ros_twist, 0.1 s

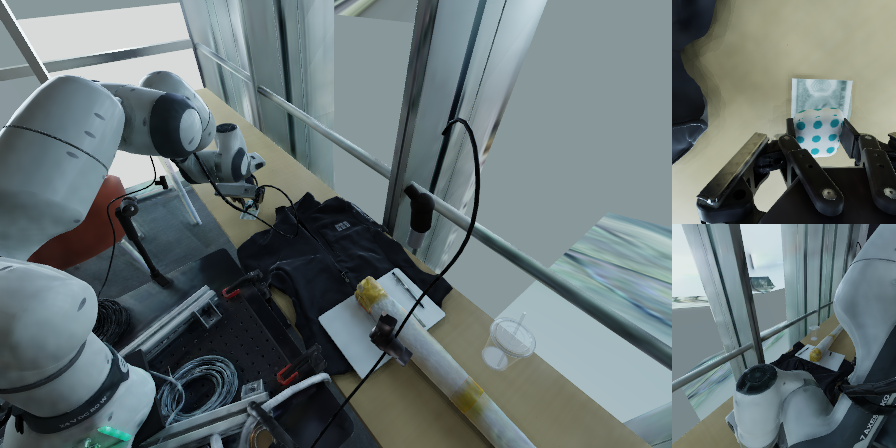R 482 536 34, 8 10 -99, -76 65 1, 46. Camera 210 -383 804, 43 58 -69, 81 -59 0

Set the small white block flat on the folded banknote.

twist: {linear: {x: 0.004, y: 0.001, z: 0.007}, angular: {x: 0.00, y: 0.00, z: 0.00}}
gripper: {position: 0.036}
